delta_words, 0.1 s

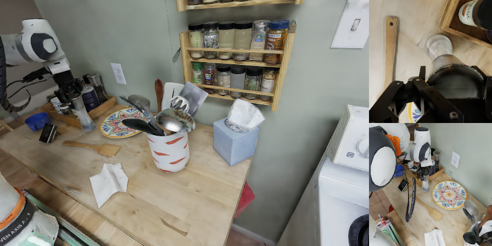R -540 379 733, 0 100 0, 12 0 99, 65. Camera 530, -5 59 81, 100 9 0

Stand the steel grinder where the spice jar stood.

R up 1 tipaway 0 open 23
